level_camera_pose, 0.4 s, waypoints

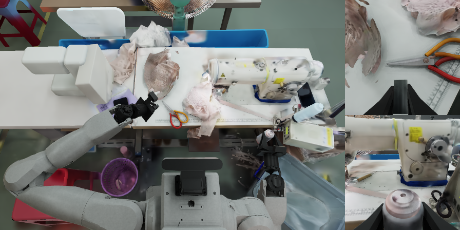R 424 887 311, 10 -2 99, 100 -1 -10, 42. L -99 921 477, 57 65 50, 59 10 -80, 16. Camera 1002, -1 91 42, 100 1 0
R606722328510498599600499490042 L475730369557565550559510420016

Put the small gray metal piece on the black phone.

R606722328510498600600499490027 L433736366552566554564511424000
